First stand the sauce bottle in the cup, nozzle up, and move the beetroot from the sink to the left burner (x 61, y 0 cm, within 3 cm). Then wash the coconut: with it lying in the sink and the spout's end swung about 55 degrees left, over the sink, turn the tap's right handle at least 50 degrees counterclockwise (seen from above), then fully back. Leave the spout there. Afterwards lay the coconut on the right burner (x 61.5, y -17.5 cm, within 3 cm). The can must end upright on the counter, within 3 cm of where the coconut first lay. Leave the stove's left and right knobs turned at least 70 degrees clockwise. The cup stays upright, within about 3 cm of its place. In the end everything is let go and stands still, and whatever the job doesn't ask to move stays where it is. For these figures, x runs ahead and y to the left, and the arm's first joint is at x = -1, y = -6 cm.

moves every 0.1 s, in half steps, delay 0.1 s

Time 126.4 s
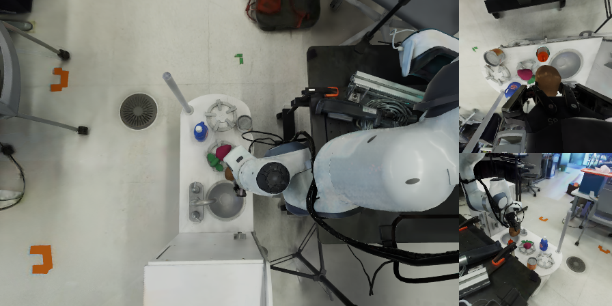C583 R501719262479598508492506401049e569562261

R495504566496494498490
R491506574496494498490
R493506560496496498490
R489512561
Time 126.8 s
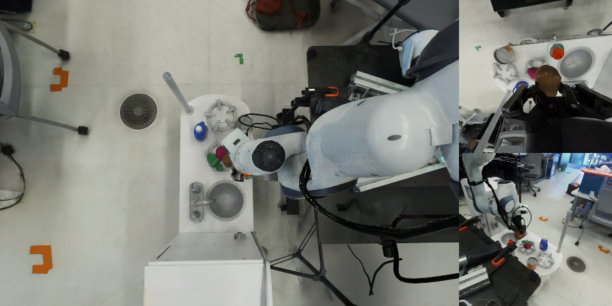C583 R500719274480598507492506400048e567563269

R484518562496496501490
R480522570497496500490
R484520558497496500490
R482526559497494500490
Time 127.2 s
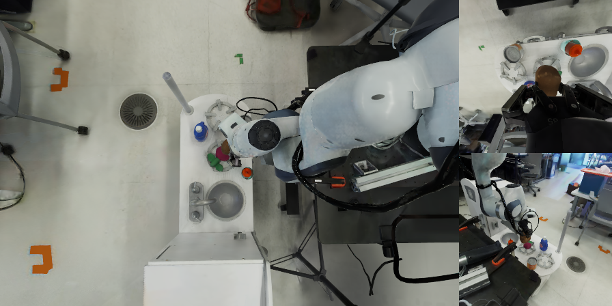C583 R498721286480598507492506401048e565564278

R480530560496494501490
R479536569496494501490
R481530555
R479534559
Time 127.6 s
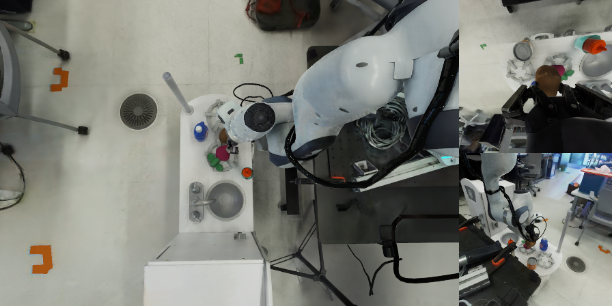C583 R496725297480598507492506400048e564568286

R478536560
R475542567
R480536553
R481542557
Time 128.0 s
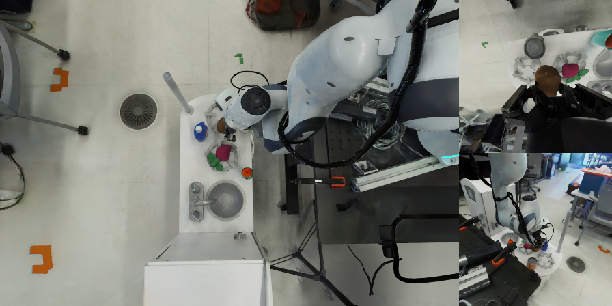C583 R494730307479597507493505400048e563574295

R480544556
R477544555496496495490
R477542553
R481530532
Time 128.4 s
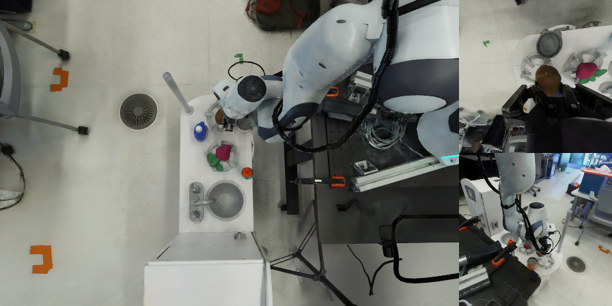C583 R492735317479598507493505400048e563580302

R483530521
R484530509
R486530505
R488530507
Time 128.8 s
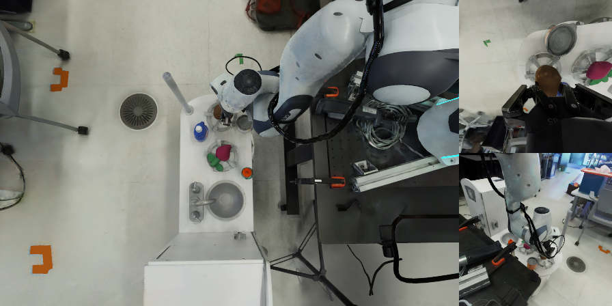C583 R490739322479598506492505400048e564586306

R489526506
R490524507
R492516503
R494516499
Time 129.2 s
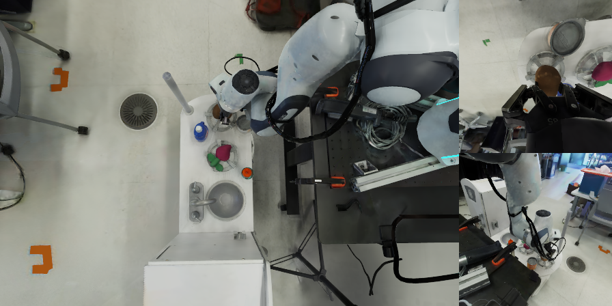C583 R489743324479598506493505400048e565590307

R496518495
R498514494
R498512494
R498510494
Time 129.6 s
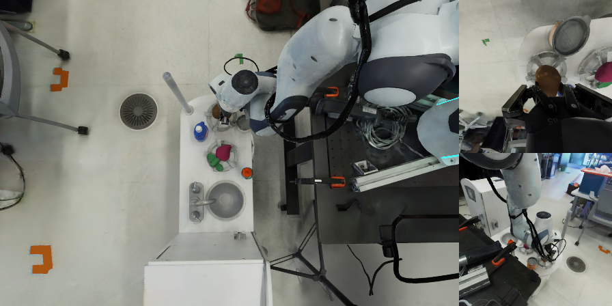C583 R488744324479597506493505400048e565592308

R498508494498496497540
R500506493498496497540
R502506493498496497540
R502504493498496497531
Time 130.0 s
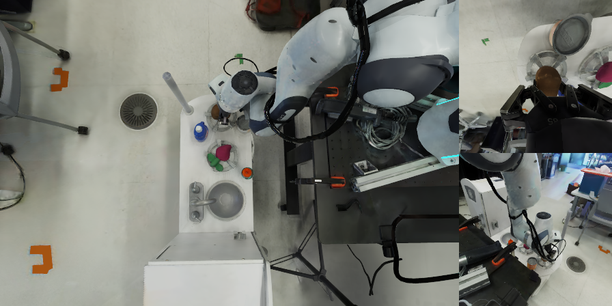C583 R488745324478597506493505400062e565593308

R501504494498496497521
R499502496498498497512
hold
hold
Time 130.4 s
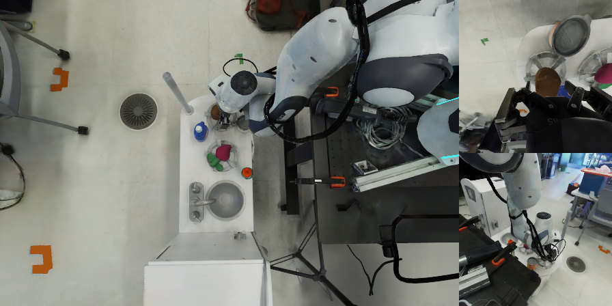C583 R488746323479598505494504400088e565593308

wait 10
R503490500
R504480499
R512450499
R519422498
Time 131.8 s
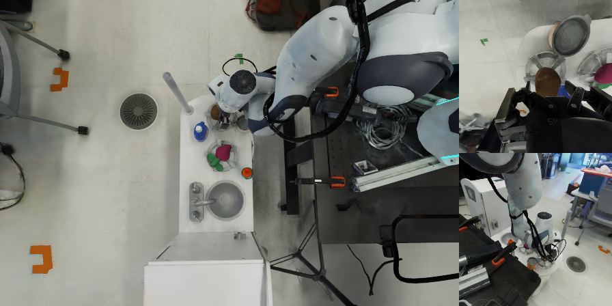C583 R488745323480598505494504400088e565592308

R528396497
R538378497
R540392497
R542410496
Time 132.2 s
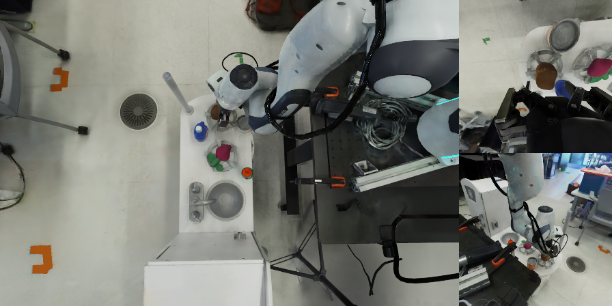C583 R488736323479598505494504400088e565584309

R539438498
R534460499
R527474499
R521482501
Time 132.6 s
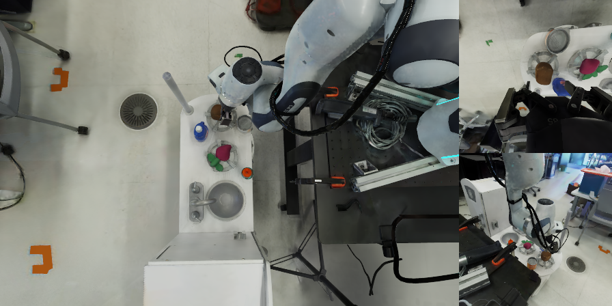C583 R491728323481598504495503400088e565575308

R515482504
R514482505
R512482503
R510486503
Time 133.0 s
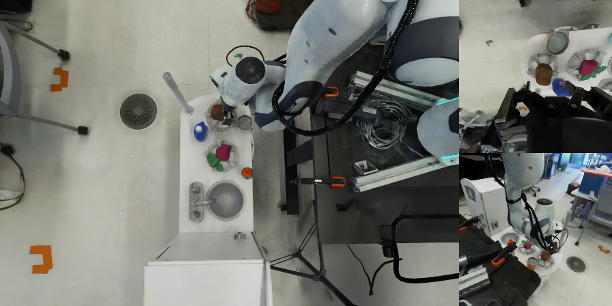C583 R492727323480598505494503400088e566574309

R506492501
R502496499
hold
R499504498
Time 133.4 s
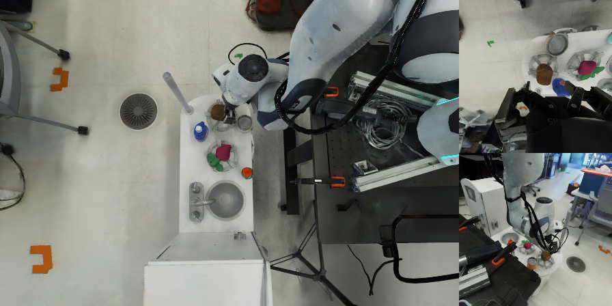C583 R493725323480598505494504400088e566571309

R496504498
R496504498
R497504500
R497504500
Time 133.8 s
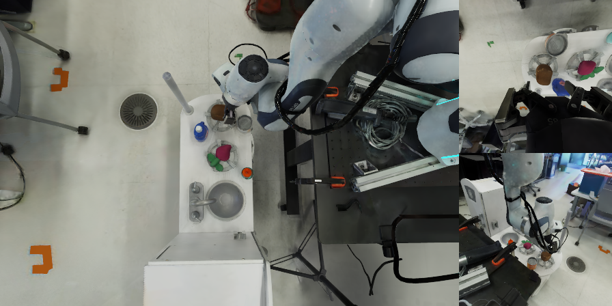C583 R493725323480598505494504400088e566571308

R497504502
R497504502
R497504502
R496504501
R497504500
R497504500
R497504500
R497504500
R497504500
R497504500
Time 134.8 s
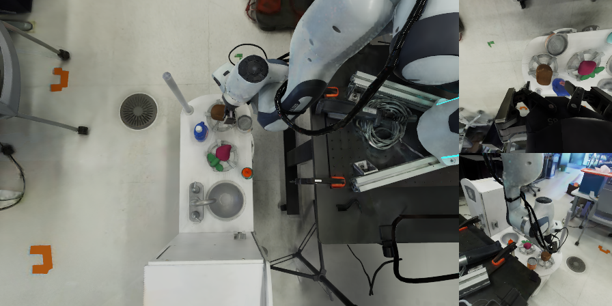C583 R493726323480598505494504400088e566571308

hold
hold
hold
hold
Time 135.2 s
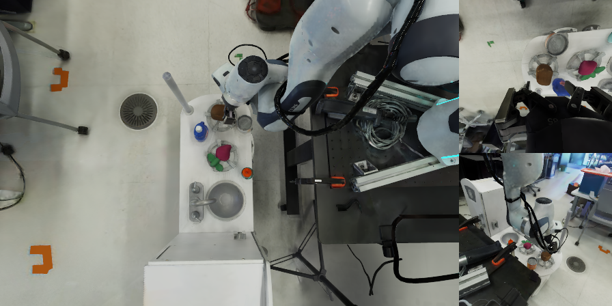C583 R493726323480598505494504400088e566572308

hold
hold
hold
hold
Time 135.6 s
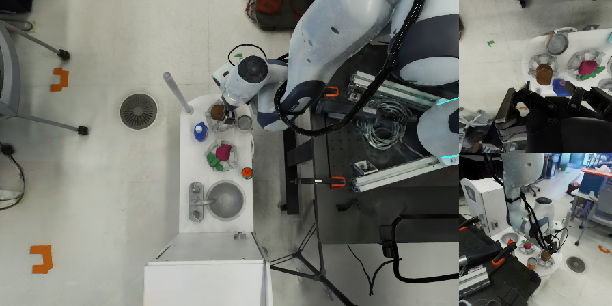C583 R493726323480598505494504400088e566572308

hold
hold
hold
hold
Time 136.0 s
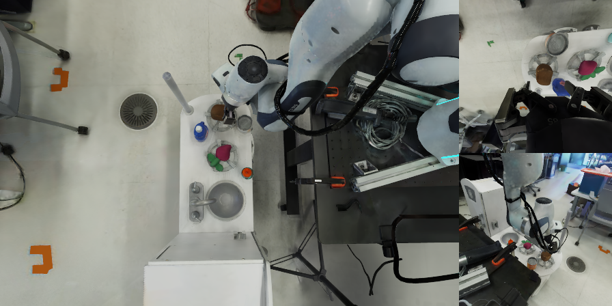C583 R493726323480598505494504400088e566572308

done
